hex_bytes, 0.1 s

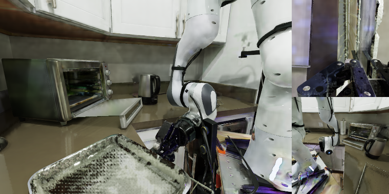R 17 233 323, -70 13 -70, -10 -99 -8, 14. Camera 264, 0 23 97, 100 -1 0

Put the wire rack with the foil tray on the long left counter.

7F480783488E803802CD0
